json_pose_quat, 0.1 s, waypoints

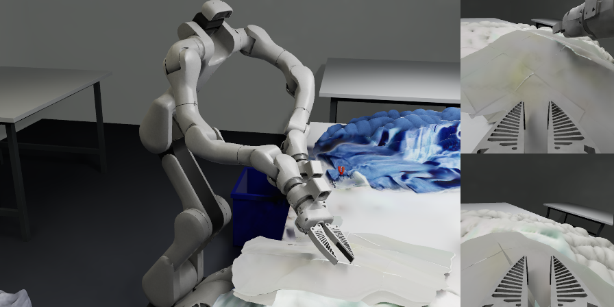R 766 -566 168, 77 -52 -36, -50 -85 16, 44. L 604 -314 86, 57 -60 -57, -64 -75 15, 45. Base. Camera 1154 -1718 878, -50 80 -34, 85 53 0
{"right": {"position": [0.766, -0.566, 0.168], "rotation": [0.211, 0.808, -0.171, 0.523], "gripper": 0.044}, "left": {"position": [0.604, -0.314, 0.086], "rotation": [0.221, 0.841, -0.274, 0.411], "gripper": 0.045}, "base": [0.000, 0.000, 0.000]}

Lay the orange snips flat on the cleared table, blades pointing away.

{"right": {"position": [0.762, -0.564, 0.183], "rotation": [0.208, 0.807, -0.178, 0.524], "gripper": 0.047}, "left": {"position": [0.601, -0.311, 0.103], "rotation": [0.214, 0.846, -0.274, 0.403], "gripper": 0.047}}
